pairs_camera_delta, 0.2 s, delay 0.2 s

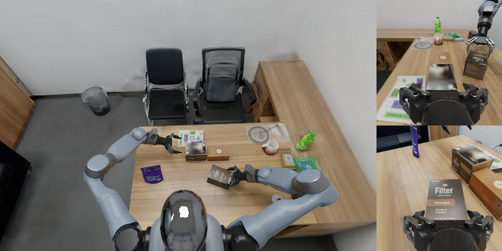R 229 330 1326, -66 21 73, 37 -75 55, 102. L -41 134 1373, 87 25 42, 4 83 -56, 102. Camera 1349, -1 -57 -82

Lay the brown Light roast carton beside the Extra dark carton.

R: position x=+19 y=-6 z=-24 rotation rx=-0.1 ry=-0.1 rz=-0.1 grip=+1 | L: position x=+0 y=+0 z=+0 rotation rx=-0.1 ry=+0.0 rz=+0.1 grip=+1
